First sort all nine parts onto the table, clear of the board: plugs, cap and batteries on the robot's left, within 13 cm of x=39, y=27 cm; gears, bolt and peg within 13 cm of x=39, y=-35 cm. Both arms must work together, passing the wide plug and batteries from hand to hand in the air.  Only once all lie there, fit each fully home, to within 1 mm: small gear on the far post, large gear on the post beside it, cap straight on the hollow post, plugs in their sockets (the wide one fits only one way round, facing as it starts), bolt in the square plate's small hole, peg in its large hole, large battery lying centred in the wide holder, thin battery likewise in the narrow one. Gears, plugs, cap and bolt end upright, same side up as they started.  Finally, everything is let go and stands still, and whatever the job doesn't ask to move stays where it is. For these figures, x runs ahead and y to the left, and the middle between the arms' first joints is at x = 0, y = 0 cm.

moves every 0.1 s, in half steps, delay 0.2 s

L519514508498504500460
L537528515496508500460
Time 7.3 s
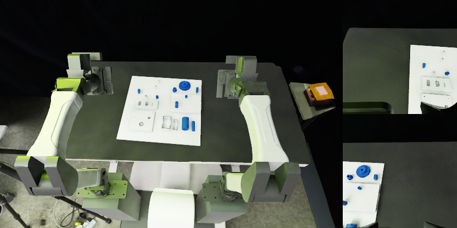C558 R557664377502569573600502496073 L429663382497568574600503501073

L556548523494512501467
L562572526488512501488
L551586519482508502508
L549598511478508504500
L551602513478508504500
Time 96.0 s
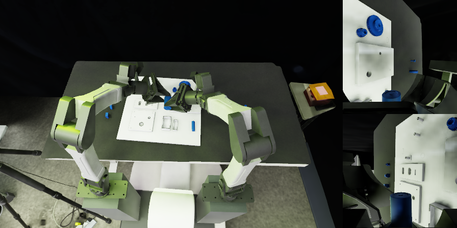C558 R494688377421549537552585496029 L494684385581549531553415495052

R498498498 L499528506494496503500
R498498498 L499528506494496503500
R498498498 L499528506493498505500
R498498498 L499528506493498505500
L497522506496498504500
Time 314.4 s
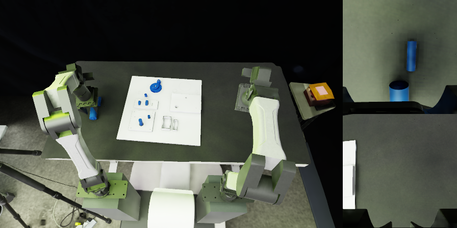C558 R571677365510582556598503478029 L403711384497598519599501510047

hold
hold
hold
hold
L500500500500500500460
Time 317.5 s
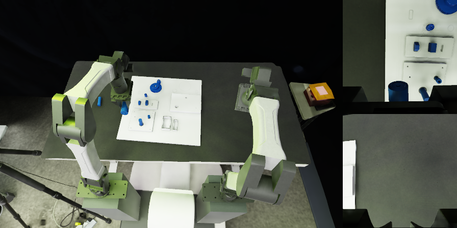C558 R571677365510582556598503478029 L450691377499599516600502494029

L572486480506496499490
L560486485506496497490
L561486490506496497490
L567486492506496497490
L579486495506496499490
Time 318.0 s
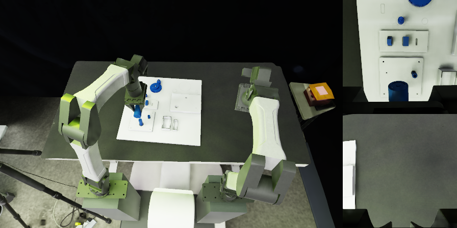C558 R571677365510582556598503478029 L463691373499599516600502492029

L563492494
L561496492500496498490
L565496492
L577494493502498498490
L563494492
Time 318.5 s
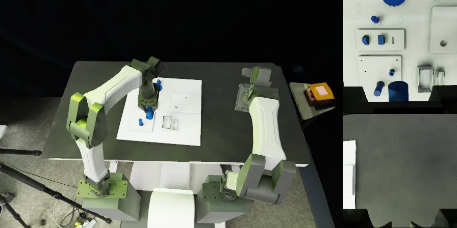C558 R571677365510582556598503478029 L477690371500598518600502490029

L553512493
L542526498502496498490
L540534502
L534530499
L520530496500498500490
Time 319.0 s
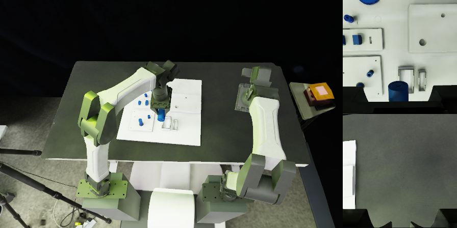C558 R571677365510582556598503478029 L489694370501598519599501488029

L508530499
L498532498
L493536491
L493536489496500504490
L495534489
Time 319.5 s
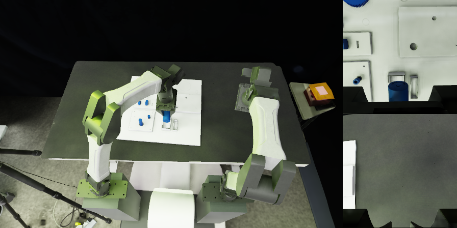C558 R571677365510582556598503478029 L493697371503598521599500488029

L493532489
L493534489
L493530489496500504490
L493524489496500504490
L493518489
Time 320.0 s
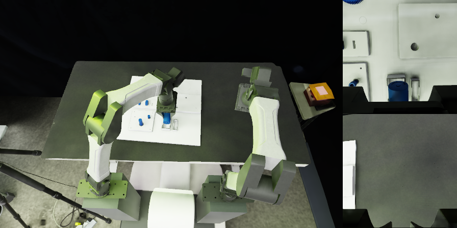C558 R571677365510582556598503478029 L493701371503598521599500488029

L493516489
L493516489
L495510491
L498504498
hold
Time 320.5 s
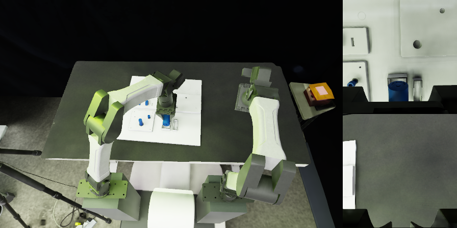C558 R571677365510582556598503478029 L492703369501598519599501488029

hold
L498504500
L498504500
L498504500
L500504500498500502490
L500506500
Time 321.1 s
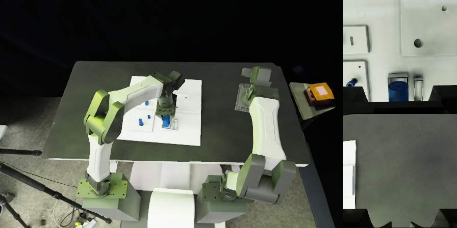C558 R571677365510582556598503478029 L492704369501598519599501488029

L500506500
L500504500
L500504500
L500506500498500502490
L498508500
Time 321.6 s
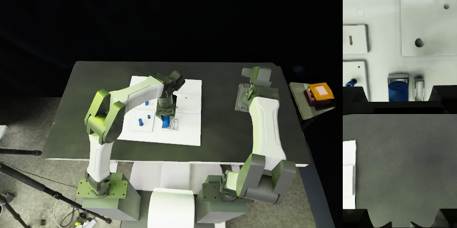C558 R571677365510582556598503478029 L492705369500598518599502488029

L498508500
L500506500
L500506500498500502490
L498508500
L498506500
L500504500
hold
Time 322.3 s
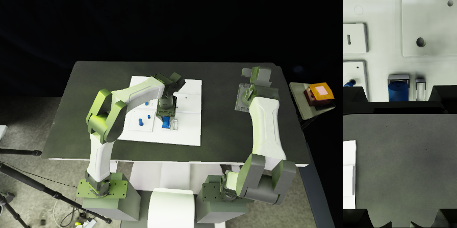C558 R571677365510582556598503478029 L492707369499599517599503488029

hold
L498504504
L497504506
L497504506
L497504506
L499502506
L499502506
L498502504
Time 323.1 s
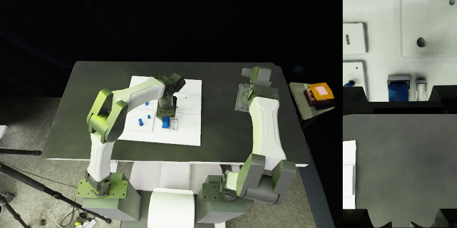C558 R571677365510582556598503478029 L492707369499599517599503488029

L498502504
L497500506
L498500504
hold
L500500504
L502500504500498500490
L502502504
L502502504
L502502504500498500490
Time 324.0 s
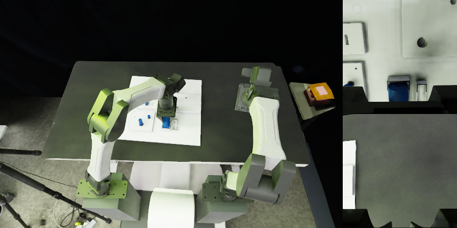C558 R571677365510582556598503478029 L492708369499599516599503488029

L500504502
L502506500498500502490
L504510498
L504512498
L502514500
L502514500
L502514500
L500514500
L500514500
L500514500
L500512500
L500512500
L500512500
L500512500
L500506504
L499500510500496500490
L501504508
L501506506
L501508506498498502490
L502512504
L502512504
L500508502
L502502504
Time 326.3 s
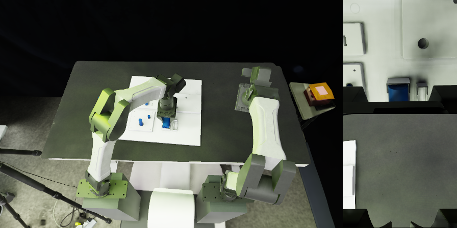C558 R571677365510582556598503478029 L492710369498599515599504488028

L502502504
L502502504
L502502504
L502502504
L502502504
L501500506
L501496506502498498490
L501496506
L501496506
L501498506500498500490
L501502506
L501502506
L501502506
L501502506
L501502506
L501502506
L501502506
L501502506
L501502506
L501502506
L501502506
L501502506
L501502506
L501500506
L501498506
L501498508
L501496508
L501498508
L501498508
L501498508
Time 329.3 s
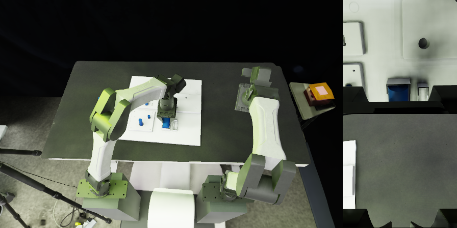C558 R571677365510582556598503478029 L492710369497599515599505488028

L501498508
L501498508
L501498508
L501498508
L501498508
L501496508
L501494508
L503492508
L503490508
L503490508
L503490510
L503490508
L503490508
L501490508
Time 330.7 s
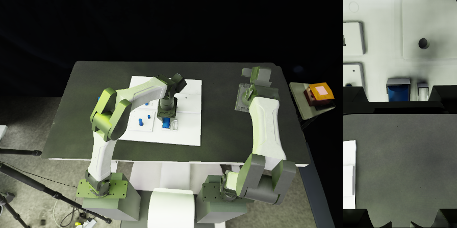C558 R571677365510582556598503478029 L492710369497599515599505488028

L501492508
L501492506
L502492504
L502492504
L502492504
L502492504
L502492504
L502494504
L502494504
L502494504
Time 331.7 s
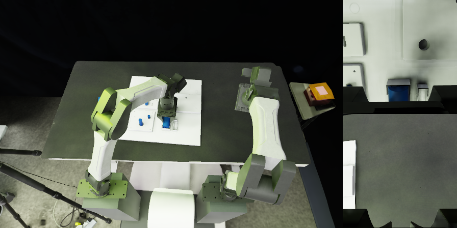C558 R571677365510582556598503478029 L492710370497599514599505488028

L502494504
L502494504
L502494504
L502494504
L502494504
L502496504
L502496504
L502496504
L502496504
L500496504
L500498500
L500500498
L498502496
L498506496
L498506496
L499506494
L499506494
L499506494
L499506494
L498506496
L499506494
L499506494
L504504502502500498490
L507502507
L511500513502500496490
L511500513
L513500515
L516500518501502494490
L514500517
L514500517
L513500513500502498490
L511502511
L507502509
L506504505500500500490
L506504505
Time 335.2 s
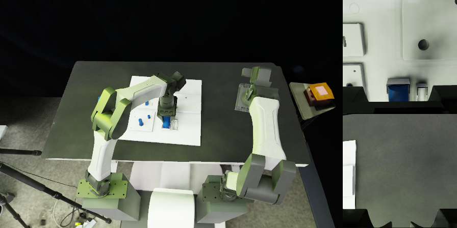C558 R571677365510582556598503478029 L492709370497599513599504488028

L506504505
L506504505
L506504505
L506504505
L506504505
L506504505
L506504505
L502508502
L500510500498500502490
L498512496496500502490
L496512496496500504490
L497512494
L497510494
L497512494
L497512494
L497512494
L497510494
L497510494
L496510496
L496510496
L496510496
L496510496
L496510496
L498508496
L498504496
L498504496
L498504496
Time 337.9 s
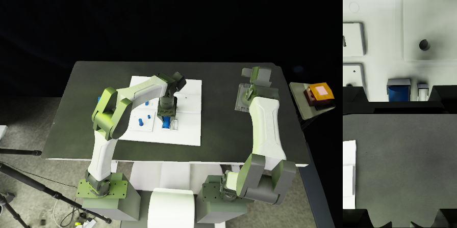C558 R571677365510582556598503478029 L492710370497599512599505489028

L498504496
L498504496
L498504496
L498504496
L498504496
L498504496
L498504496
L498504496
L498504496
L498504496
L498504498
L498504498498502500518
L498502498498502500518
L498504498498500500517
L500496498
L502490498
L502490498
L502492498
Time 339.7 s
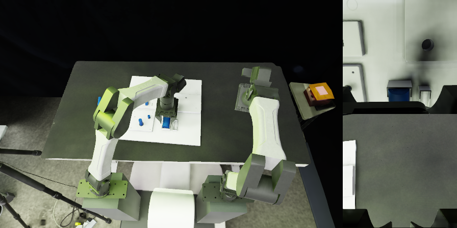C558 R571677365510582556598503478029 L492711370495599511599506489044

L502492498
L502476500507500495500
L502462502511500491500
L504448504515500487500
L505438507517500486500
L507434509519500486500
L505440509519500486500
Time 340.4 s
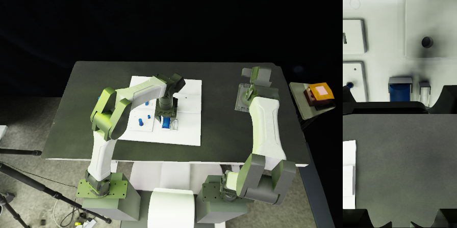C558 R571677365510582556598503478029 L491708369499599514599503489044

L487446511515498489500
L469446513511498493500
L446458523510496497500
L427472528510496499500
L426482523508498501500
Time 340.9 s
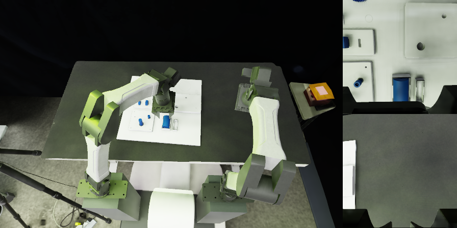C558 R571677365510582556598503478029 L488699372504598522600498491044

L427488528508500501484
L427490529510500499484
L423492531510500499494
L448488521510502499507
L450488520510504499500
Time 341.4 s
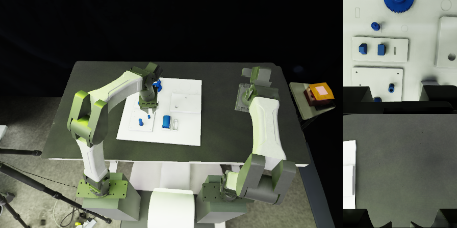C558 R571677365510582556598503478029 L471700377501597524600500497030

L444490523510502499500
L431492528510502499500
L448490521508502499500
L450490520508502499500
L446490523508502497500
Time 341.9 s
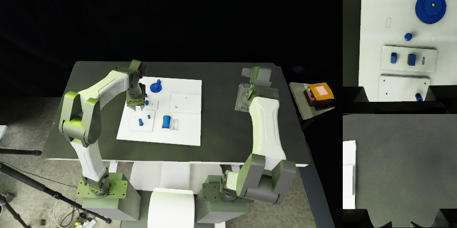C558 R571677365510582556598503478029 L457701382498596526600502500028

L435490528510502497500
L450490522508502499500
L452490520508504499500
L448492523510504499500
L433496528510502499500
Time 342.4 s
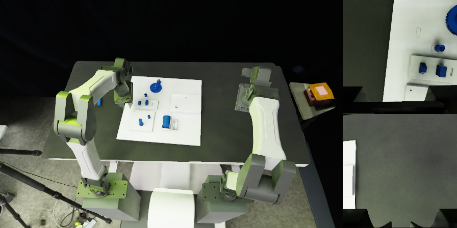C558 R571677365510582556598503478029 L445702386497596528600502502028

L450494520506502499500
L452498520506502499500
L447500525506504499500
L435504532508502499500
L449504526
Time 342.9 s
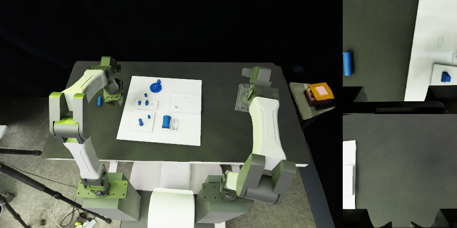C558 R571677365510582556598503478029 L432702390496595532600502505028

L451508530
L447510535504504498500
L438508545506502499500
L450500544508502501500
L458496542510502501500
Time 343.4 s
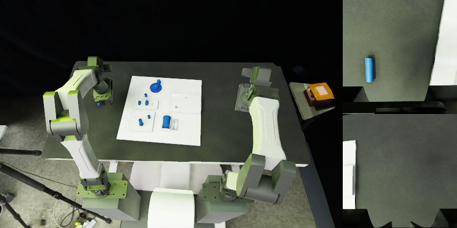C558 R571677365510582556598503478029 L419705393495595532600503508028

L466498541510504501500
L468500541510504499500
L466500537508502499500
L473498534508502499500
L485496533508504499500
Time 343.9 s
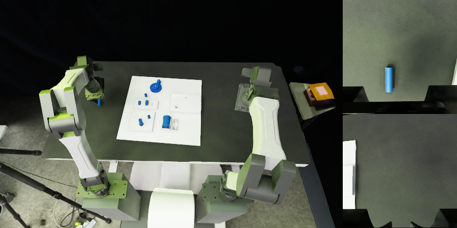C558 R571677365510582556598503478029 L410706396494594534600503509028

L491498531506504499500
L491502531506502499500
L489506531506502499500
L487508529506502501500
L489508529508502501500
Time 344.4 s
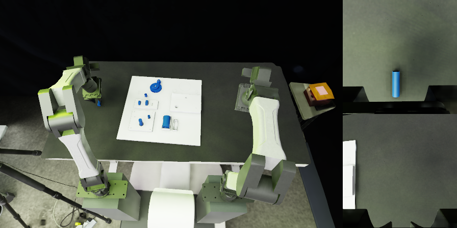C558 R571677365510582556598503478029 L407708398494594535600503509028

L491504527506502499500
L496502522
L498502518
L500500520
L500498520
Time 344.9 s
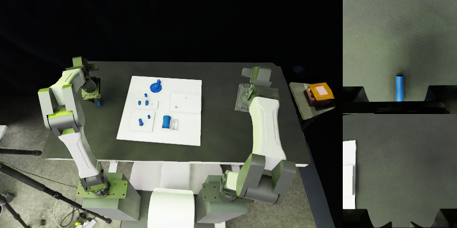C558 R571677365510582556598503478029 L406709399494593536600503509028

L500498520
L499496516
L499496512
L499496506
hold
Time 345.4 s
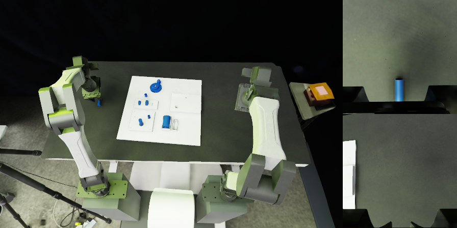C558 R571677365510582556598503478029 L406709401495593537600502509028

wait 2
L501498514
L504494526
L504496524498502500500
L505502512
L506510503494500499500
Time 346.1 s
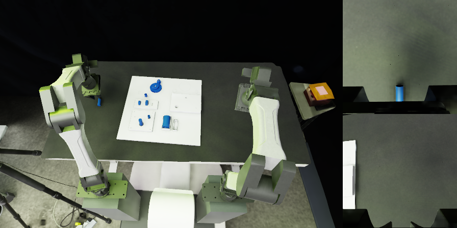C558 R571677365510582556598503478029 L405708405495592538600502508028

L508514497492500499500
L509518493492500499500
L509518491492500499500
L507518489492500501500
L507520487492500501500
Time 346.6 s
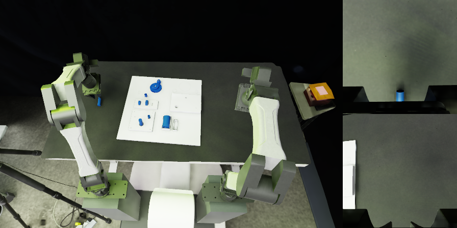C558 R571677365510582556598503478029 L405710406495593536600502508028

L507520485492500501500
L508522483492500501500
L508524481492500501500
L508524481492500501500
L508524481492500501500
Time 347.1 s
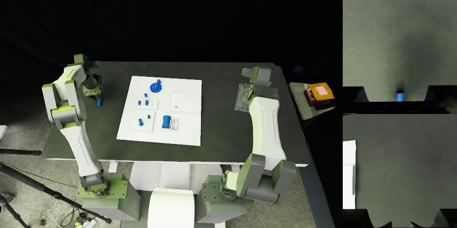C558 R571677365510582556598503478029 L405712405495594535600502508028

L508524479492500501500
L508522479492500501500
L508522479492500501500
L508522479492500501500
L510522479492500501500
L508518483492500501500
L507510491
L503504494
L501502494
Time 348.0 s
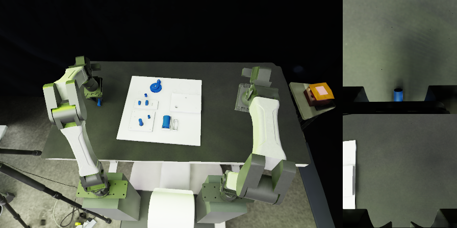C558 R571677365510582556598503478029 L406715404496595532600502508028

L498502496
hold
hold
L500500498500500500473
L500500498500500500473
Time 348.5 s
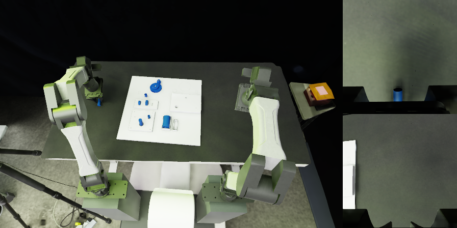C558 R571677365510582556598503478029 L406715403495595532600503508028

L500500498500500500487
L502500498500500498489
L502500498500500498489
L502500498500500500489
L500474498
L502446500
L512406499500504500490
L519366516508506501490
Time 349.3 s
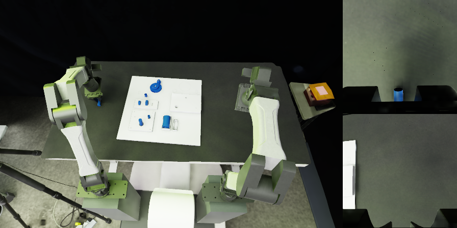C558 R571677365510582556598503478029 L407715400496596526600502508012

L540368528520506504490
L558388523524506504490
L572410507520504504490
L577434495516502501490
L576450483512500501490
